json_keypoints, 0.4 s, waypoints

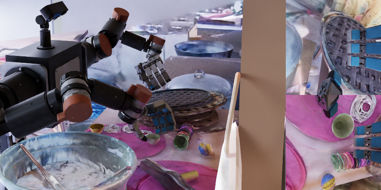R 425 53 51, 29 -11 -95, -59 -80 -9, 63, tips -100 -56 141, -117 -137 144, -88 -150 140, -61 -166 137. L 319 533 102, 50 -6 -86, 62 -67 41, 30, tips -101 66 135, -94 108 131, -68 124 129, -40 135 122. Camera 894 -1679 825, -27 91 -32, 96 28 0
{"right": {"points": [390.4, 66.1, 165.1, 450.0, 86.0, 54.7, 400.9, 19.1, 47.6], "thumb": [-99.5, -56.4, 141.4], "index": [-116.7, -136.7, 144.0], "middle": [-87.8, -150.4, 140.3], "ring": [-60.6, -166.3, 137.2]}, "left": {"points": [259.0, 540.4, 205.5, 334.8, 516.2, 112.3, 304.0, 549.8, 91.9], "thumb": [-101.3, 66.1, 135.4], "index": [-94.5, 107.8, 131.0], "middle": [-68.3, 123.5, 129.4], "ring": [-39.9, 134.5, 122.0]}}

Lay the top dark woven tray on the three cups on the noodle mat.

{"right": {"points": [390.5, 66.6, 206.8, 452.3, 88.4, 97.1, 400.7, 17.9, 89.1], "thumb": [-99.3, -57.1, 141.0], "index": [-116.6, -136.6, 143.9], "middle": [-87.7, -150.2, 140.3], "ring": [-60.5, -166.2, 137.2]}, "left": {"points": [260.0, 540.9, 206.1, 335.5, 515.7, 112.6, 303.4, 550.3, 91.6], "thumb": [-101.2, 66.2, 135.3], "index": [-94.1, 107.2, 130.6], "middle": [-68.6, 123.9, 129.7], "ring": [-39.8, 134.3, 121.9]}}
